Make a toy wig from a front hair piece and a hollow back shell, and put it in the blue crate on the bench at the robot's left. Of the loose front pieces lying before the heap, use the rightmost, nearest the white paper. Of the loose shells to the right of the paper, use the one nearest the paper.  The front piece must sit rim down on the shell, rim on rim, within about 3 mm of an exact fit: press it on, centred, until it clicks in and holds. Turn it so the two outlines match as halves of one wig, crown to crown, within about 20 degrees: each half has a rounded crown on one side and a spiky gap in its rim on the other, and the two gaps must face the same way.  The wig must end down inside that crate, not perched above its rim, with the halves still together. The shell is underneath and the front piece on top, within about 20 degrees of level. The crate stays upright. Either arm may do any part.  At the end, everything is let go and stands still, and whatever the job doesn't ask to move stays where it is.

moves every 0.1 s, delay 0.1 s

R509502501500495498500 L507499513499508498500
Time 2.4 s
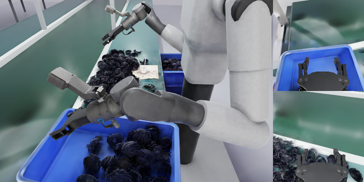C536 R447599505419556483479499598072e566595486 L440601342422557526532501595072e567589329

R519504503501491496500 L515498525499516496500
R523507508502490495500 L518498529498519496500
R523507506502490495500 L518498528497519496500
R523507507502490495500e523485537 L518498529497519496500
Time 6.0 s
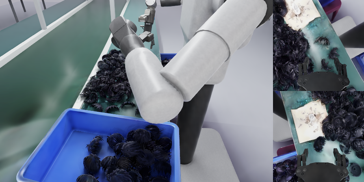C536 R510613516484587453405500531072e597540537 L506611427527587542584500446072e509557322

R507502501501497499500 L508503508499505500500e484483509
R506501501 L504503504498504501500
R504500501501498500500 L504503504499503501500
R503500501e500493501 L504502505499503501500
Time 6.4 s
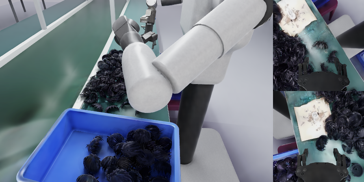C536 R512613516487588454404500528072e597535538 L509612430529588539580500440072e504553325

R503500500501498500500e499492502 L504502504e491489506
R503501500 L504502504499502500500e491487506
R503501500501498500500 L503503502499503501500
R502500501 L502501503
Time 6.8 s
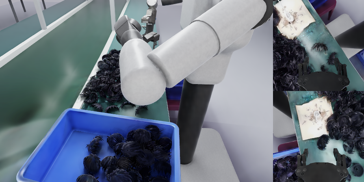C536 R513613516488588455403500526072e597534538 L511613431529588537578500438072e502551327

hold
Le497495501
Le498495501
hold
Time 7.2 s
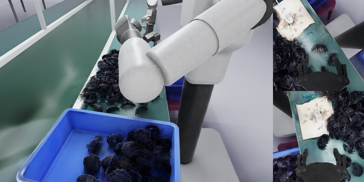C536 R514613516488588455403500525072e597534538 L511613432530588537578500437072e501550328

hold
hold
hold
R498504498500508500500 L502502502500504500500
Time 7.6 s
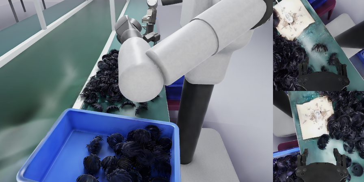C536 R514613516488588455403500525072e598534537 L511613432530588536578500437072e500550329

R497507497500516500500 L503504503500508500500
R498508495499518499500 L503505504499510500500
R497507495499518500500 L502505504499509500500e490489513
R497507495499518500500 L502505504500509500500e490487512
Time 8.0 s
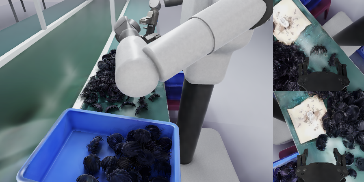C536 R512616516479589459411500545072e602535535 L513615433534588533570500428072e498549332

R497507495499518500500 L501505503500509501500
R496508495500518500500 L502505503500509501500
R496508495500518500500e514518485 L503505504500509500500
R497507494499518500500e514521484 L503505504499509500500e491487516
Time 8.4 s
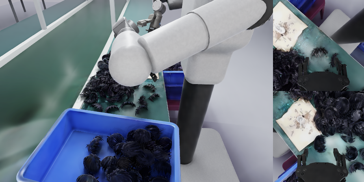C536 R511619515469589466427500568072e608538531 L514617435538588528560500420072e495545337

R495506494499518501500 L502506504499509500500e490484517
R496507494500518500500 L500507502499510501500
R496507494499518500500 L501508503500509501500
R496505494499513501500 L501508503500506500500
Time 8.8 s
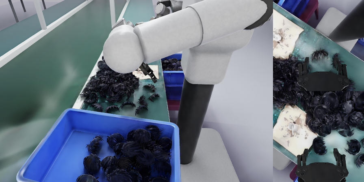C536 R510622514460589476448500585072e613546524 L515619437541588523548500412072e492542343

R497503496500508501500 L501508501e496490509
R498502497500505500500 L501508500e496488507
R499502497499505500500 L499507498499502501500
R499502498499505500500 L500506499
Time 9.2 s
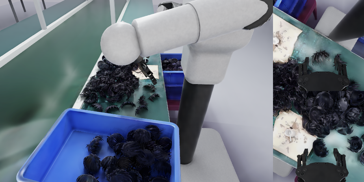C536 R509624513457588481459500591072e615550520 L516622437543588521544500410072e491540347

R499502498500505500500 L500506500
R498502498500505500500 L500506500500501500500e498494505
R499501497 L501503500e498493505
L499501499
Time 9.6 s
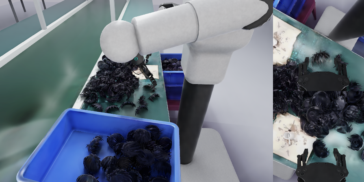C536 R508624512456588484465500594072e615553518 L516624437543588520543500410072e491539348

hold
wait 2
R500503500 L500503500
R500505501 L499505500
R500506501 L499506499
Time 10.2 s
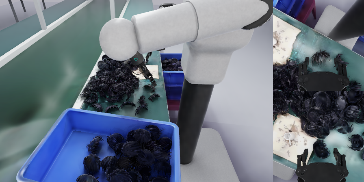C536 R508625512456588484465500594072e615553518 L516625437543588520542500409072e490538349

R500505501 L500505500
R500505501 L501506500e499496504
R499506502 L500506500e498495504
R499507502 L498506498
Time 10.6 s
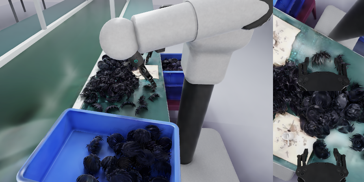C536 R508627512456588483465500594072e615553518 L516627437543588520542500409072e490538350

R500506501 L499505499
R500505501 L500506500
R500506501 L501506500
R500507501 L501507500
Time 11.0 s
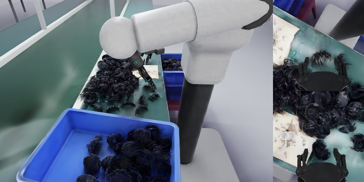C536 R508629512456588483465500594072e615554518 L515629437543588520542500409072e490538350

R500505500 L500505500
R500505501 L500505500
R500506501 L500506500
R500507501 L501507499
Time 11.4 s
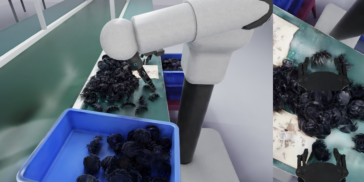C536 R508631512456588483465500594072e614555518 L515631437543588520542500409072e490539351

R500505500 L501506499
R500505501 L501506500
R500506501 L500506500e499500504
R500507501 L500506500
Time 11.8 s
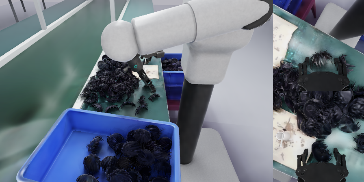C536 R508634512456588483465500594072e614555518 L516633437543588520542500409072e490541351

R500505501 L500505499
R500503501 L500503500
hold
hold
